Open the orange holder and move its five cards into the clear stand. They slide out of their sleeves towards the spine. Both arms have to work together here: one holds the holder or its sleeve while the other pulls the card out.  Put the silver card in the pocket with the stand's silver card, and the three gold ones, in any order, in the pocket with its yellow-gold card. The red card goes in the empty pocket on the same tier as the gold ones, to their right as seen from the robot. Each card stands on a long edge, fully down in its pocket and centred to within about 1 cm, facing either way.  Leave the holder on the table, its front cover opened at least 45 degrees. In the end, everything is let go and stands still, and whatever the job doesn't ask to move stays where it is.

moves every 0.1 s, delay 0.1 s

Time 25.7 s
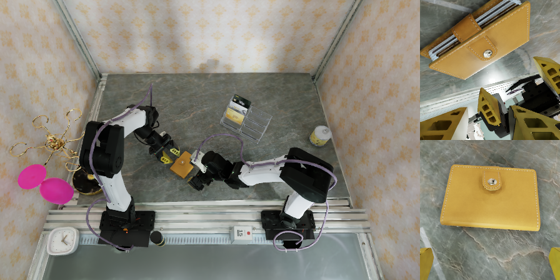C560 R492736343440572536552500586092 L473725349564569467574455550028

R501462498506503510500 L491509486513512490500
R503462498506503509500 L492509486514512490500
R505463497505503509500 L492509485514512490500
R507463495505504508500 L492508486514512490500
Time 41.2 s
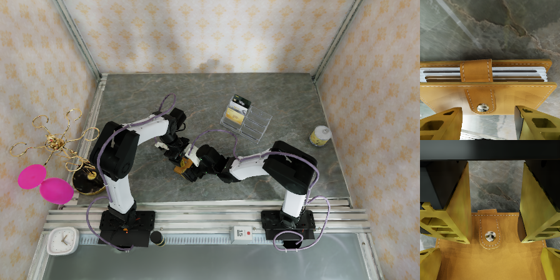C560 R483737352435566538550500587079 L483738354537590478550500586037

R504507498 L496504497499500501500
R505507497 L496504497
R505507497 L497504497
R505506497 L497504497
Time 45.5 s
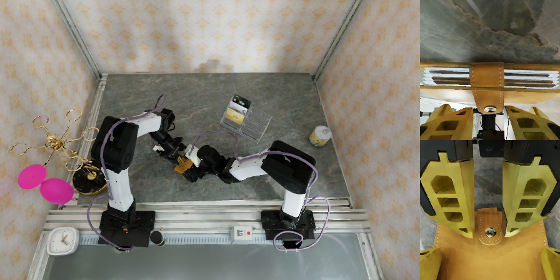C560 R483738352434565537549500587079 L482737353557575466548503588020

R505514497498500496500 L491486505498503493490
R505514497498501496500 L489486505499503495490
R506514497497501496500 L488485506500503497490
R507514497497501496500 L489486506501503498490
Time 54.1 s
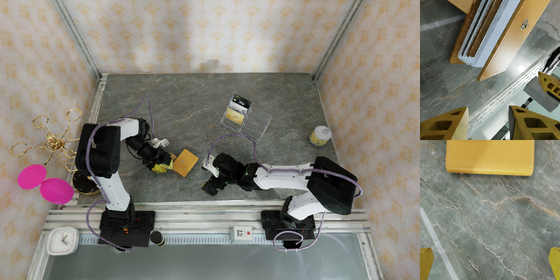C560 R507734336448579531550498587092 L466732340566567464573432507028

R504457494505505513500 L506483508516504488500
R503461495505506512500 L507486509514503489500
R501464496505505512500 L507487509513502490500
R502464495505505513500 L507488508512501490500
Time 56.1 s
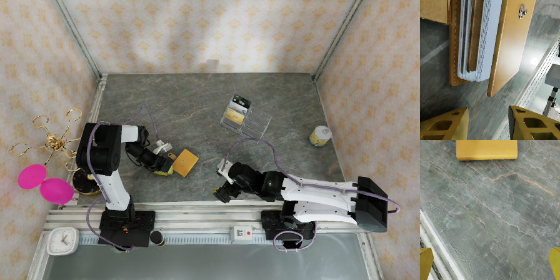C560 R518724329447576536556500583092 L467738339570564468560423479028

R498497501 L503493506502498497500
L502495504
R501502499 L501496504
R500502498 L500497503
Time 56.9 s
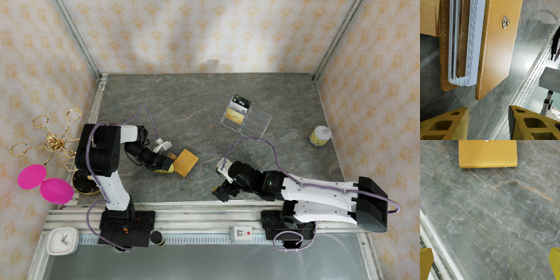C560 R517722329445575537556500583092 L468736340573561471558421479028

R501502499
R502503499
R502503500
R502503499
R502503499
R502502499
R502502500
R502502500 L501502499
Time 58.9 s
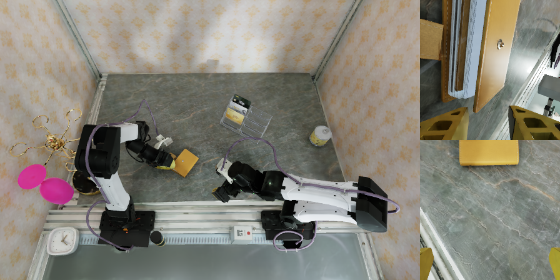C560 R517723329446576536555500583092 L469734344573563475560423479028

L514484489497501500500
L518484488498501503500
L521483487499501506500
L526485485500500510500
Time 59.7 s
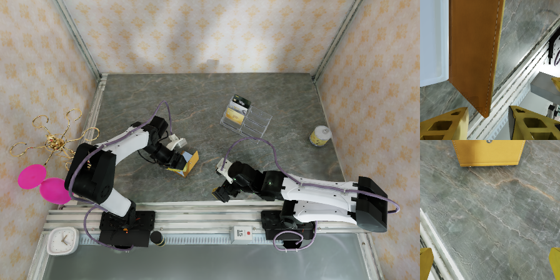C560 R517723329446576536555500583092 L483724336563573474568432472028

L532516490506494518500
L522515498506493513500
L519516502507493510500
L518516503507494508500
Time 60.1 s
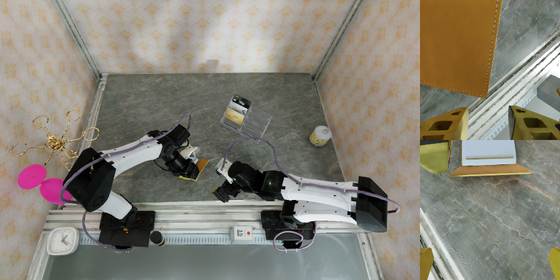C560 R517723329446576536555500583092 L492726329550583476578444472028

L517517502507496507500
L515519501505498506500
L511521505504497506500
L509523505504498505500
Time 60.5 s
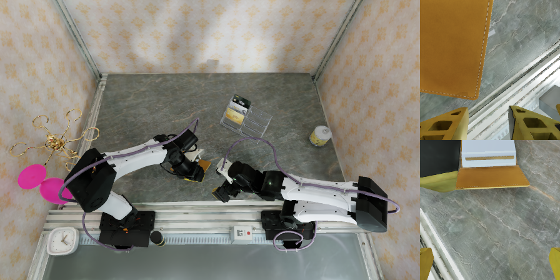C560 R517723329446576536555500583092 L496728328547586479581449472028

L508520505504499504500
L507519504504500503500
L505521504503500503500
L505522502503500503500
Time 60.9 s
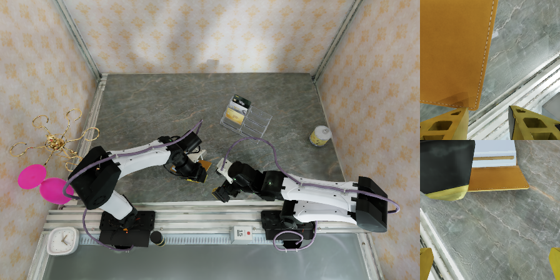C560 R517723329446576536555500583092 L498730329545587481583451472028

L504523501503500503500
L503522500502500503500
L501520501502500503500
L501518501502501503500
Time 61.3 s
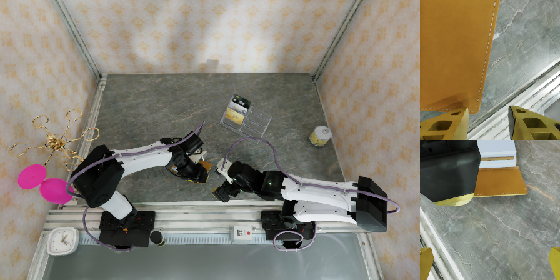C560 R517723329446576536555500583092 L499732329545587482583452472028

L500516500502501503500
L500516500502501503500
L500516500502501503500
L499513500501501503500
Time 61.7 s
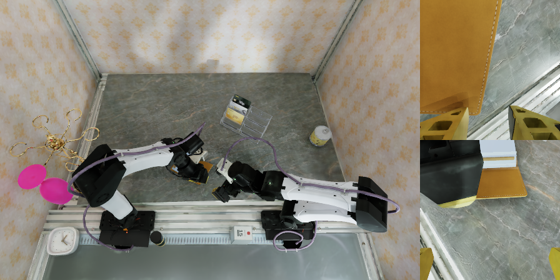C560 R517723329446576536555500583092 L499734329544588482583452472028

L499508500
L501503501
hold
hold
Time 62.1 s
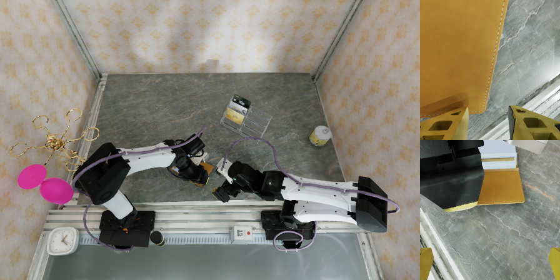C560 R517723329446576536555500583092 L499737329542589483584454471028

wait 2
L496489503499499499500
L493478506499498498500
L489473511499497497500
L488467515499496494500
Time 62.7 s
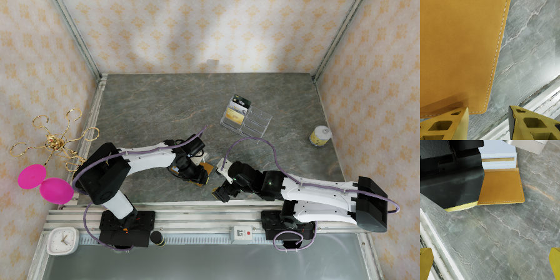C560 R517723329446576536555500583092 L498737330542589483585455472028

R494501504 L488468519500496491500
R489502507 L487473519500497490500
R477503516 L486479520499497490500
R463498523501500503500 L484482520499497489500
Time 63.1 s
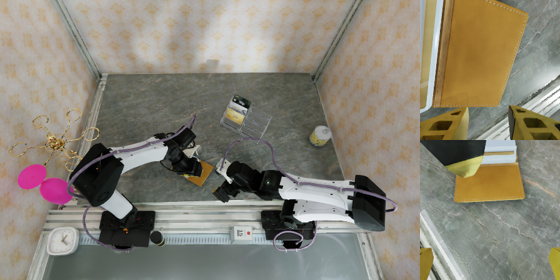C560 R517726330449578535556499583092 L493733336546588486585452479028

R463491521503500506500 L489483513500499490500
R459489523504499508500 L488485513499499490500
R458491524504499508500 L486486514499499489500
R461492524503499506500 L486487513499498490500
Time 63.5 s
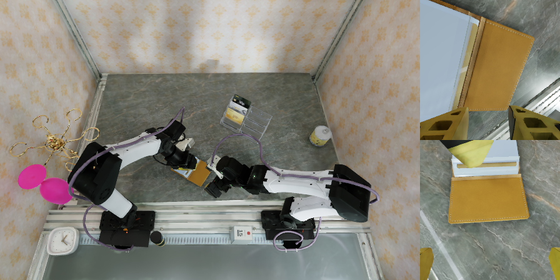C560 R509728335450579535556499583092 L488731343553584489583446484028

R462494523503499506500 L482489517498497489500
R463494522503499506500 L480491519497496488500
R470494517502499506500 L484492515497497490500
R475496513502499505500 L485492515497498490500
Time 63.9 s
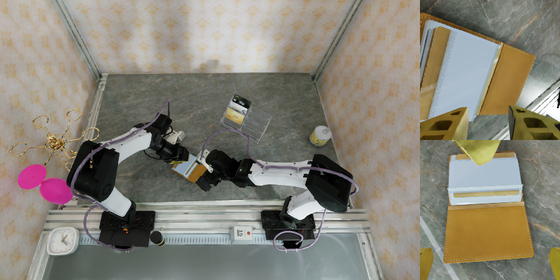C560 R500730341450579536556499583092 L481730351560580493579440491028

R480496510502499505500 L489489514498499489500
R480497510502499505500 L488488517498499488500
R482497509502499504500 L489487518499498489500
R482498510502500504500 L496486510500500491500
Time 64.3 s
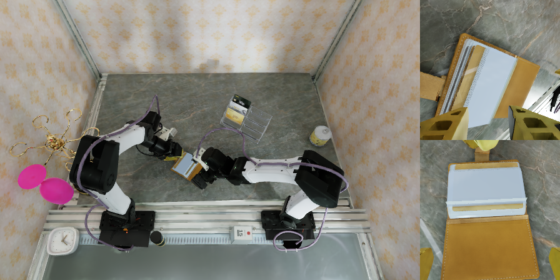C560 R497731343449578535556499583092 L475731356565576495576435497028

R482499510502500504500 L501486503500502493500
R483500510502500504500 L503487500500502494500
R485499508502500504500 L503487501499502495500
R485498507502499504500 L502488501499501495500
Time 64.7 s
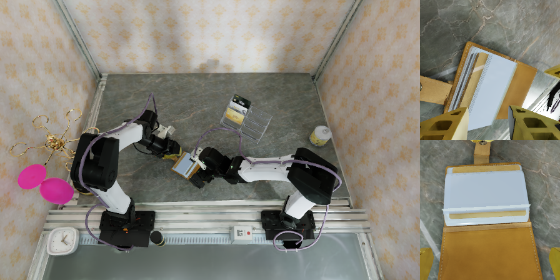C560 R495733344449578535556499583092 L474731357567574495574433496028

R485499507502499504500 L502488501499501495500
R486501507502499504500 L501490501499501496500
R487502507502500504500 L501494499
R488499506502500504500 L501497499
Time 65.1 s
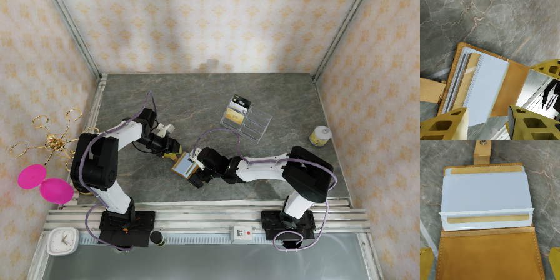C560 R493735345449578535556499583092 L475728358569572494572431496028

R489497505502500504500
R490496505502500504500
R491496504501500503500
R492497504
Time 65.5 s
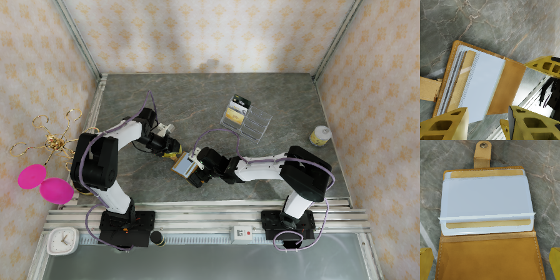C560 R492735346448577536556499583092 L475728357570571493571430496028

R493498503
R493497503
R494496503
R496496502
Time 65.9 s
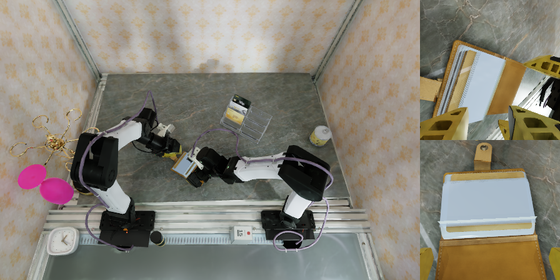C560 R491735346447577536556500583092 L475728357570571493571430496028

R498498501
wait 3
R500502500 L504502498500498497500
R499503501500499500500 L508504496500496494500
R498503501 L512506493500495492500
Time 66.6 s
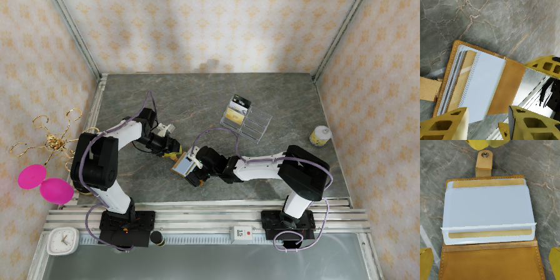C560 R490735347446576536556500583092 L475729357571570494570429497028

R497503502500498500500 L514505492500495490500
R496502502 L515501496502495491500
R495502502501497500500 L516498499504496491500
R496502501501497500500 L515498499504498493500
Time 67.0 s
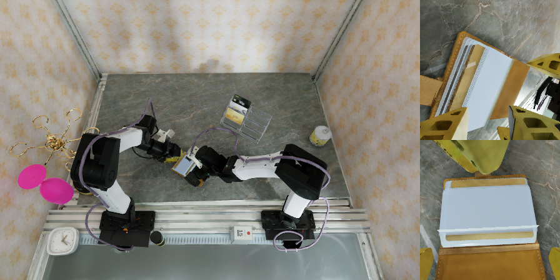C560 R490736347446576535555501583092 L477733354574567495567426504028

R496502501501497500500 L513498499505499494500
R497501501 L511498500505500496500
R497501501 L510501499504500497500
R498500501 L508502498503500498500
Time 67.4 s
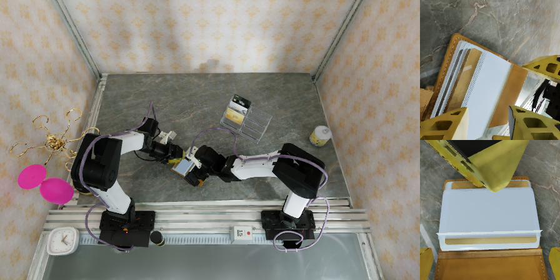C560 R489737348445576535554500584092 L479734354576564497564424504028

L505505496
L504505495
L502506495500500500500
L501508494499500502500
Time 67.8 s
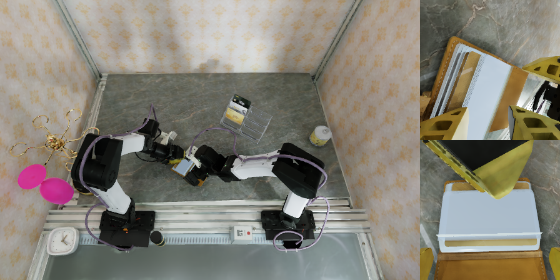C560 R488737348445576534553500585092 L480735354577564498564423503028

L499510493498499503500
L499510493498499503500
L499510493498500503500
L499510492498500503500
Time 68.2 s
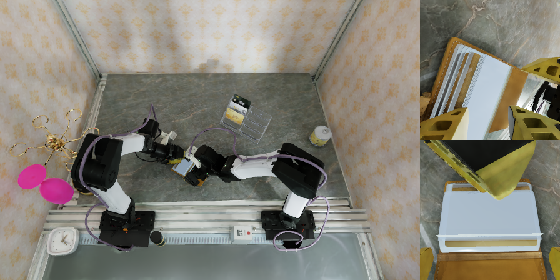C560 R488737348445576534553500585092 L480735354577564499564423503028

L499510493499500503500
L499510493499500503500
L499510493498500503500
L499509493498500503500
L499509493498500503500
L499509493498500503500
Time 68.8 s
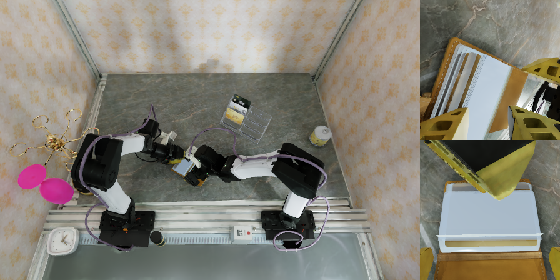C560 R488737348445576534553500585092 L480735354577564499564423503027

L499509493499500503500
L499509493499500503500
L499509493499500503500
L499509493499500503500
L499509493499500503500
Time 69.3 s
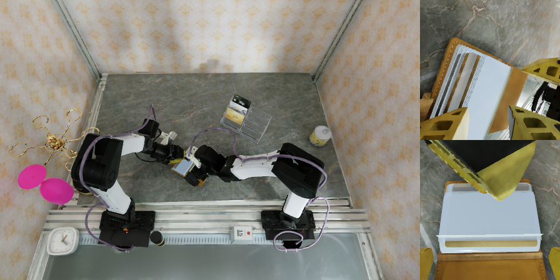C560 R488737348445576534553500585092 L480735354578563499563422503027

L498509493498500504500
L498509493499501504500
L498509493499501504500
R499501500 L498509493499501504500
R498501501 L498509493499501504500
R497502501 L498509493499501504500
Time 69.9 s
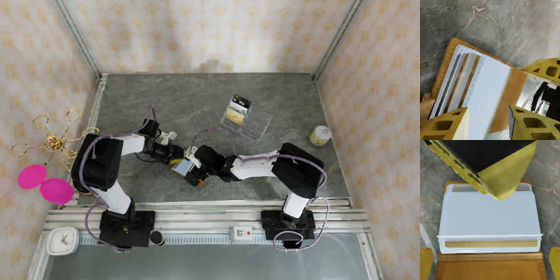C560 R488737348445576534553500585092 L480735355578563499563422503027

R497502502 L498509493499501504500
R497502502 L498509493499501504500
R497502502 L498509493499501504500
R497502502 L498509493499501504500
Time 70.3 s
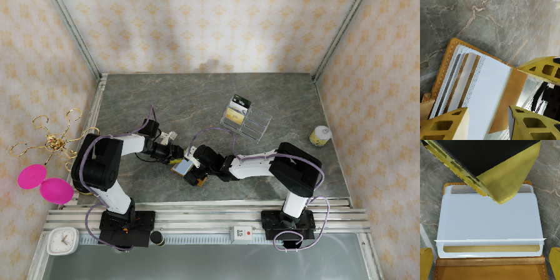C560 R487738348445576534553500585092 L480735355578563499563422503027

R497502502 L498509493499501504500
R498501501 L498509493499501504500
L498509493499501504500
L498509493499501504500
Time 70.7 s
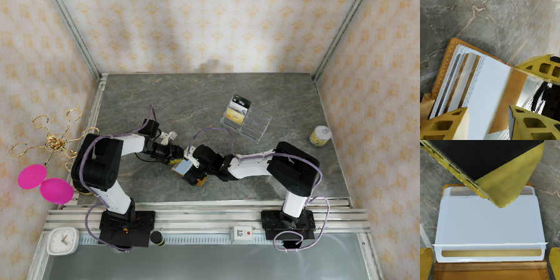C560 R487738349445576534553500585092 L480735355578563499563422503027

L498509493499501504500
L498509493499501504500
L498509493499501504500
L498509493498501504500
L498509493498501504500
L498509493499501504500
L498509493499501504500
L498509493499501504500
L498509493499501504500
L498509493499501504500
R499500500500500500490 L498508493499501503500
R499500500500500500490 L498508493498501503500
R500499501500500500494 L498508493499501504500
L498508493499501504500
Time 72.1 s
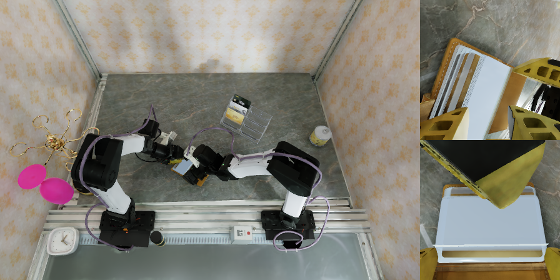C560 R487738349444576534552501585085 L480735355578563499563422503027

L498508493499501503500
L498508493499501503500
L498508493499501504500
L498508493499501504500
L498508493499501504500
L498508494499501503500
L498508494499501503500
L498508494499501503500
L498508494499501503500
L498508494499501503500
L498508493499501503500
L498508493499501504500
L498508493499501503500
L498508493499501503500
L498508494499501503500
R501500499 L498508493499501504500
R503500498 L498508493499501504500
R505501497 L498508493499501503500
R506501497 L498508494499501503500
R508502496 L498508494499501503500
R510502495 L498508493499501504500
R510502495 L498508493499501503500
R510502495 L498508493499501503500
R510502495 L498508494499501503500
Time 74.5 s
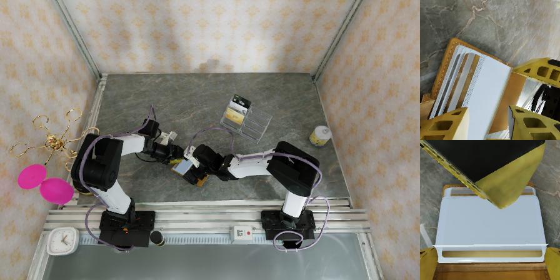C560 R487738349444576534552501585085 L480735355578563499563422503027

R510502494 L498508493499501504500
R509502494 L498508493499501504500
R508502495 L498509493499500504500
R506503497 L498508494499500503500
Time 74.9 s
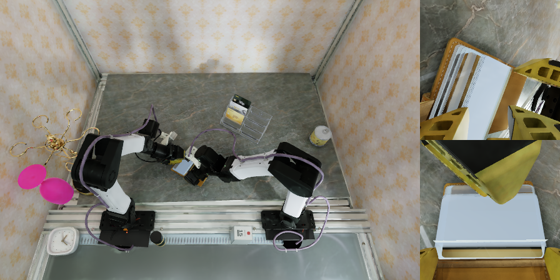C560 R488738348443575534552501585085 L480735354578563499563422503027

R505503498 L498508494499500503500
R504503498 L498508493498500503500
R503503498 L498509493498500504500
R503503498 L498509493498500504500
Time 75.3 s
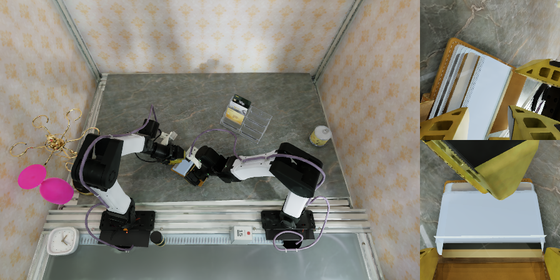C560 R488738348443575534552501585085 L480735354578563499563422503027

R503503499 L497509493498500504500
R502503499 L498508493498500504500
R502503499 L498508493498500504500
R502503499 L498508493498500503500
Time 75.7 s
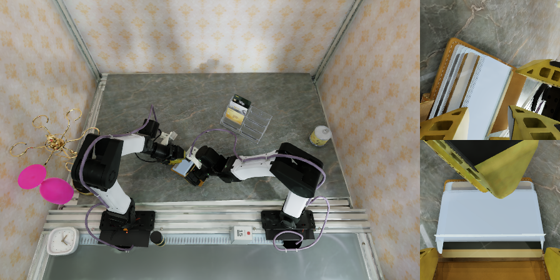C560 R489738348444575534552501585085 L480735354578563499563422503027

R502503499 L498508493498500503500
R502503499 L498508493498500504500
R502503499 L498509493498500504500
R502502500 L497509493498500504500
R502502499 L498508493498500504500
R502502499 L498508493498500504500
R501502499 L498508493498500503500
R501502500 L498508493498500503500
R501502500 L498508493498500503500
R501502500 L497509493498500504500
R504502497499500499492 L497509493498500504500
R507502495499500499492 L497509493498500504500
R510501493500500499492 L498509493498500504500
R513502492 L498508493498500504500
R515502491 L498508493498500504500
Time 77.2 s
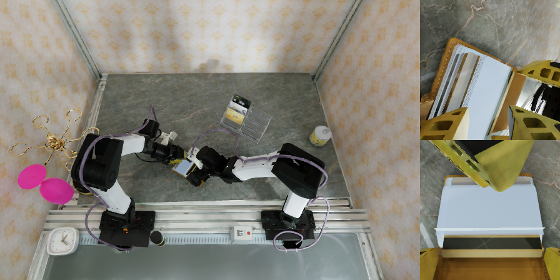C560 R490738347444576534552501585084 L480735354578563499563422503027

R516502491 L497508493498500503500
R517501490 L497508494498500503500
R517501490 L497508494498500504500
R517497490499501498490 L497509494499500504500
